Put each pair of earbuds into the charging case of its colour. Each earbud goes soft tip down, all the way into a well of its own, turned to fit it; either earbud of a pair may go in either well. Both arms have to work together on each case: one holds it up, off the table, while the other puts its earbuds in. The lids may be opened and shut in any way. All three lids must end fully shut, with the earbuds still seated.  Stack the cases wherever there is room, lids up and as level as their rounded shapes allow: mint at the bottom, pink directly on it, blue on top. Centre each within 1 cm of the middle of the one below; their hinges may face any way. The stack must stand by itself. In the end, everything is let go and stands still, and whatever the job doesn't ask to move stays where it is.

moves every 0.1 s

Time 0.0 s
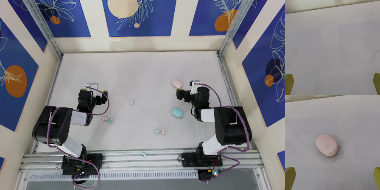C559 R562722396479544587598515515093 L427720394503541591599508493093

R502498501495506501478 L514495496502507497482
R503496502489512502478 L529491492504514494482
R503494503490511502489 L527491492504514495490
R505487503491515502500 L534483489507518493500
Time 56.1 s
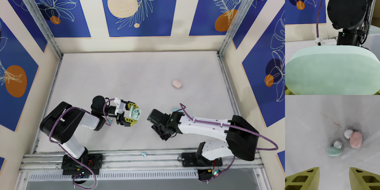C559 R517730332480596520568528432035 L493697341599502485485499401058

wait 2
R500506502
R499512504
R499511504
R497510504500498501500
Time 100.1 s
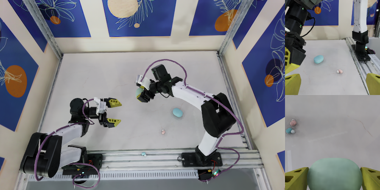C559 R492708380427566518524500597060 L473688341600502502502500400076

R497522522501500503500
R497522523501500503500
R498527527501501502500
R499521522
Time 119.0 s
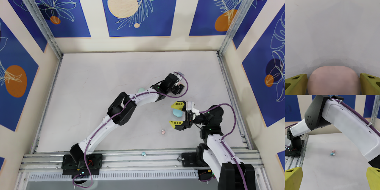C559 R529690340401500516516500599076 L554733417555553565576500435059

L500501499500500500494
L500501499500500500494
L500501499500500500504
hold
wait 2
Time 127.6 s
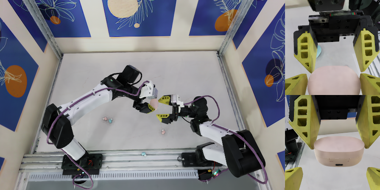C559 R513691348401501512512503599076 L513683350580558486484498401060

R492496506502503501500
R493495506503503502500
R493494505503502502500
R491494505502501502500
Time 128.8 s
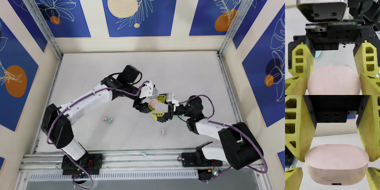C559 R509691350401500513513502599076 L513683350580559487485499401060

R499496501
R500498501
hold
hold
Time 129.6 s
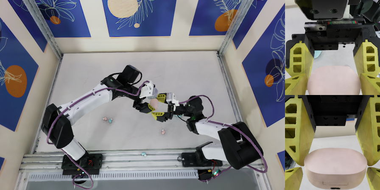C559 R508690350401499514514501599067 L513683350580559487485499401060

R500501500499500499460
R500501500499500499460
R500501499499500499460
R500501499499500499460
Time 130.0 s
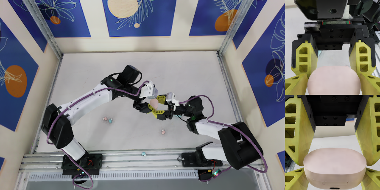C559 R508690350401499514514501599058 L513683350580559487485499401060

hold
hold
hold
hold
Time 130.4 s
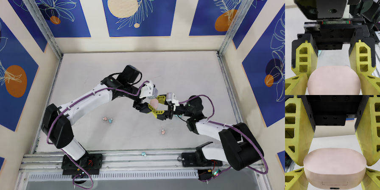C559 R508690350401499514514501599058 L513683350580558487485498401060

hold
hold
L500500500501500499514
L500500500501500499513
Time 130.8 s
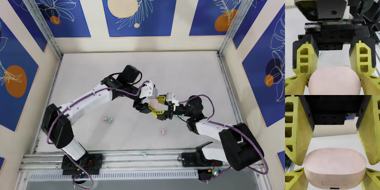C559 R508690350401500514514502599058 L514683350580558487485499401067

L500500500501500500509
R500497500 L499502498
R500497500 L498502498
R500497500 L498502498
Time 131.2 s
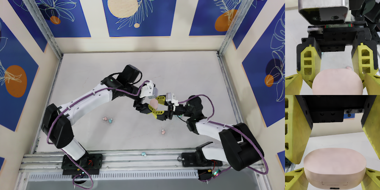C559 R508691350401501514514503599058 L514683351581558488485500401072

R500497500 L496501498
R500497500 L495499498
R500497500 L488494499
R500497500 L482490499499501500500
L478488499498501498500
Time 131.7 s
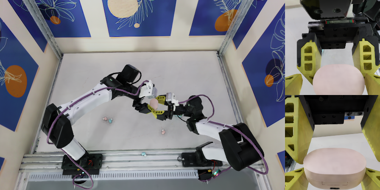C559 R508690350401500515515502599058 L512683352580559488485500401072

L477485497498501495500
L480486495498501491500
L482493492497502489500
L486500491496503487460
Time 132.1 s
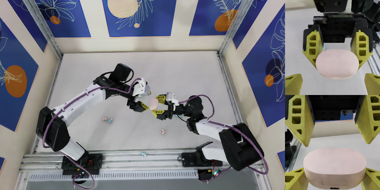C559 R508690351401500516516502599058 L506682353583554489487499401063

L490500493497503485460
L491497495498503484460
L492493496499502482467
L493490496499502482477
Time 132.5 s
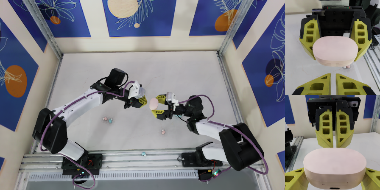C559 R508690351401500515515502599058 L503686352589545488488497401001

L494490495499502483500
L500488495499503486500
L504488495500503489500
L506488494500503492500
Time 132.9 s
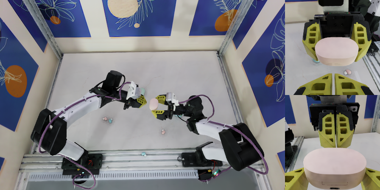C559 R508690351401500515515502599058 L503686353593535488488499401000

L507492493499502494500
L507495492498502496500
L505498491498502497500
L504498491498503498500
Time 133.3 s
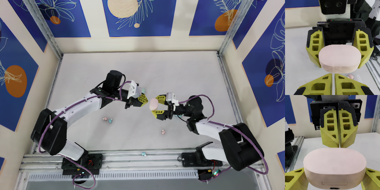C559 R508690351401500515515502599058 L504684354594532489488500401000

L501500491498502499500
L501501492497502499500
L501501492497502499500
L500501492498502499500
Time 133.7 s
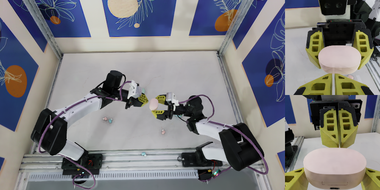C559 R508690351401500515515502599058 L505684353594532489488499401000

L500501492498502499500
L500499494
L500497496
L500496497
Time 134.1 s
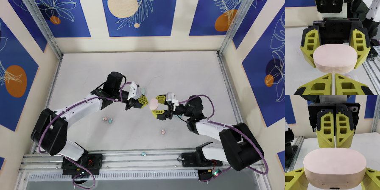C559 R508690351401500515515502599058 L505685352594531487487497401000

L500496498
L499497499
hold
hold
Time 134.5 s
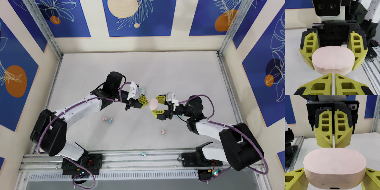C559 R508690351401500515515502599058 L505684351594530486486498401000

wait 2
L503501501499502498500
L505501501497505495500
L509501500497504495500
L511504501497503497500
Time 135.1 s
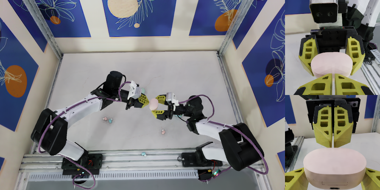C559 R508690351401500515515502599058 L506682351595526483483499401000

L510504501497501500500
L508503501
L509500501
L511497501
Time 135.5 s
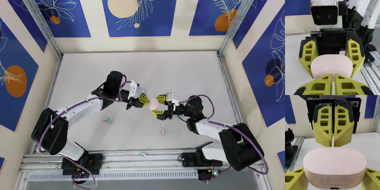C559 R508690351401500515515502599058 L506682351595525483483498401000

L514494501
L516491500
L517492500
L517496500497500502500
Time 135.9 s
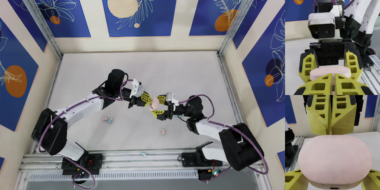C559 R508690350401500514514503599058 L509676349595523481480500402000

L514498503497498503500
L511498506497497504500
L508496509497496504500
L505494511497496504500
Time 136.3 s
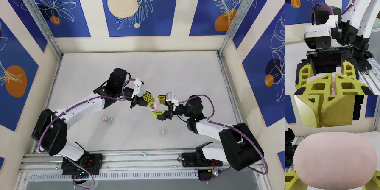C559 R508690350401500514514503599058 L512673348595522479479500402000

L504499510497496505500
L503503509497496505500
L503506509497496505500
L503507509497496504500
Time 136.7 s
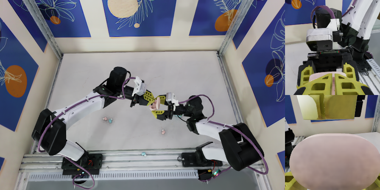C559 R508690350401500514514502599058 L512672348595523479479499402000

L503506509498496504500
L503506509498496504500
L503505508498497504500
L502506506498498503500
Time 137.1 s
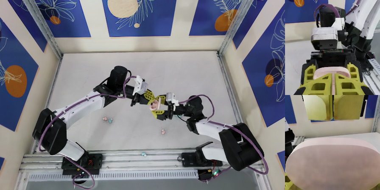C559 R508690350401500514514502599058 L512672350595525482482498402000

L501506503
L500504501
hold
hold
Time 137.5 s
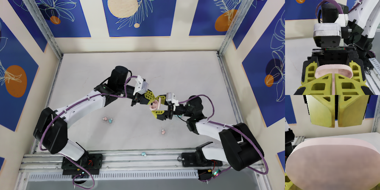C559 R508690350401500514514502599058 L512673351595526482483496402000

hold
L485500500501500503536
L470500501501499506536
L470498500501499506522
L464501495502498510500
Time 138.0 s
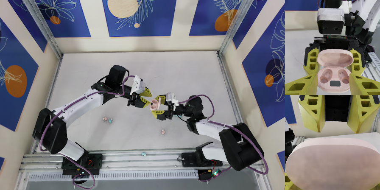C559 R508690350401500514514502599058 L507676352593533483485492401035

L462505486503499514500
L469504486503499511500
L467512487502498514500
L464520488500498517500
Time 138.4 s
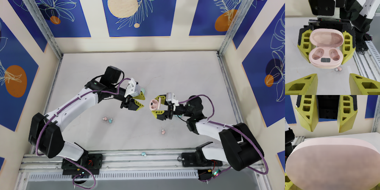C559 R508690350401500514514502599058 L499680349588545484488490401035

L467518490500498516500
L464519491499498517500
L463521491498497518500
L467517493499498516500
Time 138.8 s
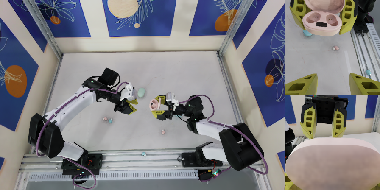C559 R508690350401500514514502599058 L490688347579560485493485401035

L465520494498497517500
L464523496496497518500
L468520497496497515500
L467523499495497517500
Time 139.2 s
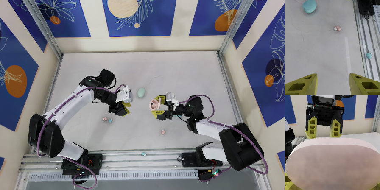C559 R508690350401500514514502599058 L482695348568572487500482402035

L465527500493497519500
L469523500494497516500
L466525501493496517500
L464525502492496519500
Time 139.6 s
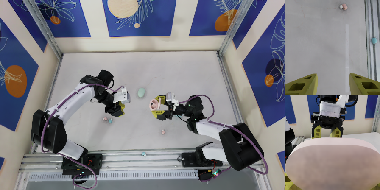C559 R508690350401500514514502599058 L473703350556582485508477403035

L469522501493497516500
L466523502492496518500
L463523501492496519500
L466520501492496516500
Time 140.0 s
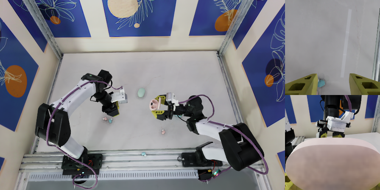C559 R508690350401500514514502599058 L465711353542589483517474405035

L463522502492495518500
L461522502491495519500
L465518500492496517500
L465519500492495516500
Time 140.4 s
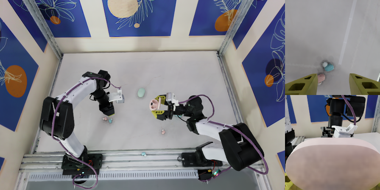C559 R508690350401500514514502599058 L456718356528594480526473407035

L467517498492495515500
L469516497492495515500
L474512496492495513500
L479511494493496510500
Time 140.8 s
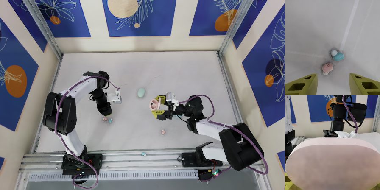C559 R508690350401500514514502599058 L449723358517596478532473409035

L483510493494496507500
L485510491494496506500
L487511491495497505500
L488512491495497504500
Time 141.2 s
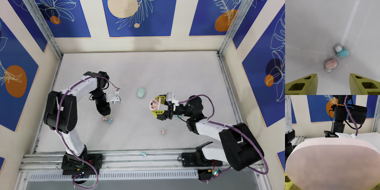C559 R508690350401500514514502599058 L447725358513596477534474410035

L489514491495497504500
L489515490495497504500
L489514491495497504500
L490511491496497503500
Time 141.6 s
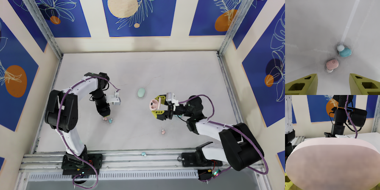C559 R508690350401500514514502599058 L446728358511596476535474410035

L491509492496497502500
L492507491496497502500
L492506491496497502500
L493506490496497502500
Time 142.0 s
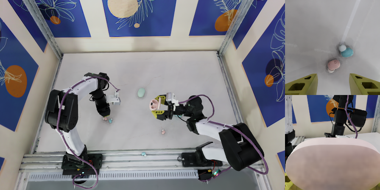C559 R508690350401500514514502599058 L446728358510596476536474410035

L493506490496497502500
L494505492496498501500
L496503496
L498501497
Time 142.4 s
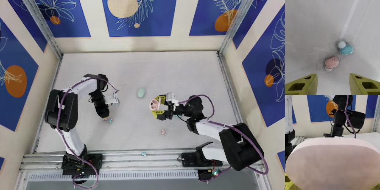C559 R508690350401500514514502599058 L444730357510596474538472412035

L499500497
L500500498
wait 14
L501506498
L501511497
L501511497
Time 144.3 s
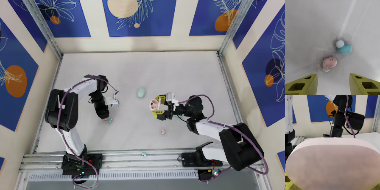C559 R508690350401500514514502599058 L444731355509595471538469413035

L502513499501501500496
L504513504503501500500
L504513505504501499500
L504513506504500499500
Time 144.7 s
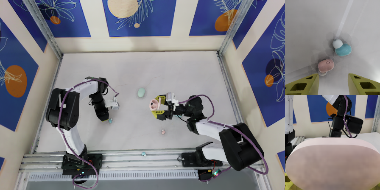C559 R508690350401500514514502599058 L443734353509594468538468414032

L504512507505500499500
L505510507505500499500
L505511507505500499500
L505512506504500499500
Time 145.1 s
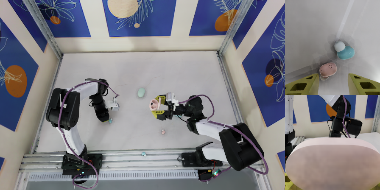C559 R508690350401500514514502599058 L443736353509595469538468413032

L505510506504500499500
L505507507504500499500
L505505507504500499500
L505504507504500499500
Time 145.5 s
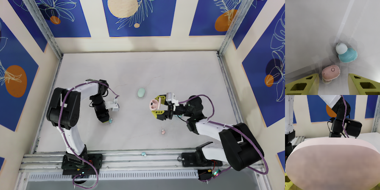C559 R508690350401500514514502599058 L443737352509595469538468413032

L505504507504500499500
L505504507504500499500
L505503505503500499500
L504502503
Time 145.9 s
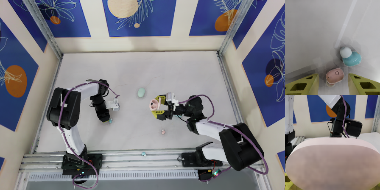C559 R508690350401500514514502599058 L444738354509595472538470413032

L503501502
hold
hold
L502500501501499500500
L503501501
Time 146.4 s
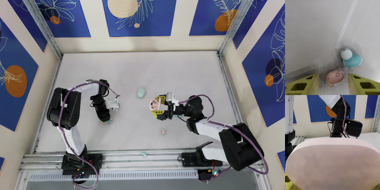C559 R508690350401500514514502599058 L444738354509596472539471413032

L503501501
L502501501
L502501501
L502501501
L502501501
L502501501
L502501501
L502501501
L502501501501500499495
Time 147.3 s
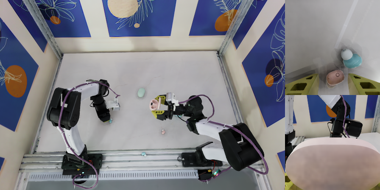C559 R508690350401500514514502599058 L444738354509596472540471413031

L502501501501500499495
L502500501501500499493
L502500500500500499493
L501500499500500499493
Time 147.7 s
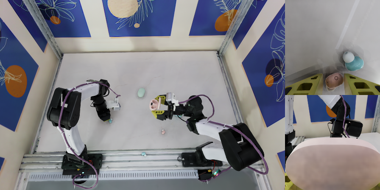C559 R508690350401500514514502599058 L444739355510596473540472413021

L500499499500500500493
L500499498499500500493
L500499498499500500493
L500499499500500500495
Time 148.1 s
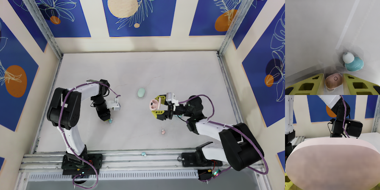C559 R508690350401500514514502599058 L445739355510596473539472413019

L500499499500500500506
hold
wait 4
L503487501501498499500
L506474503502496499500
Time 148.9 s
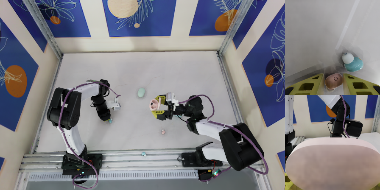C559 R508690350401500514514502599058 L445738355510596473540472413019

L516463507507492496500
L524453513511487495500
L532447516514483492500
L536445517515481490500
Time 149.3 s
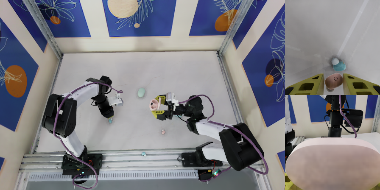C559 R508690350401500514514502599058 L452728356517597485547478414019

L538445512515479488500
L540445510516478486500
L542444508517478484500
L543445507518478482500
